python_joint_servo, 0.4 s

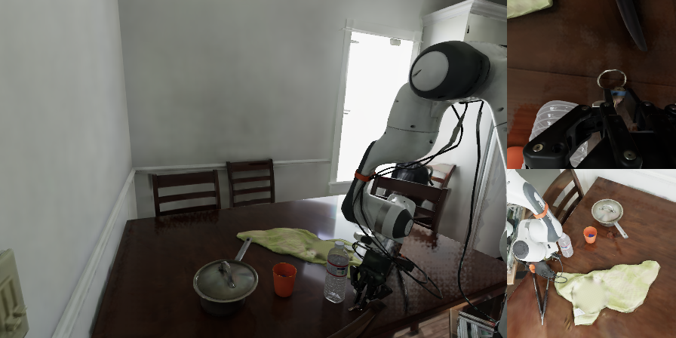R joints -28 21 -4 -150 66 151 -162, 312 -159 15, 16 38 -91, -92 38 0, 17. Camera 175 567 572, 60 -77 -22, -78 -62 3
arm.servo_j([-0.494, 0.370, -0.076, -2.620, 1.151, 2.629, -2.832])
arm.gripper.move(0.017)

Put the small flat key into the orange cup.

arm.servo_j([-0.490, 0.271, -0.110, -2.671, 1.056, 2.600, -2.755])
arm.gripper.move(0.000)
